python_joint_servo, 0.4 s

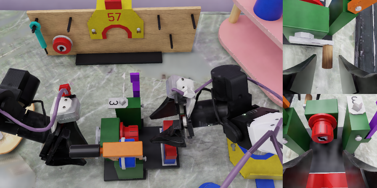R joints 23 93 41 18 -65 -29, 264 -35 117, -3 97 -24, 100 2 -4, 57. L joints -11 86 50 -49 61 62, 205 131 108, -12 -87 -48, -94 -5 33, 44. Camera 5 -10 706, 51 1 -86, 1 -100 -1
right.servo_j([0.396, 1.630, 0.712, 0.319, -1.137, -0.511])
right.gripper.move(0.057)
left.servo_j([-0.193, 1.502, 0.870, -0.861, 1.069, 1.087])
left.gripper.move(0.044)

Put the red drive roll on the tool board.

right.servo_j([0.451, 1.617, 0.692, 0.354, -1.085, -0.479])
right.gripper.move(0.058)
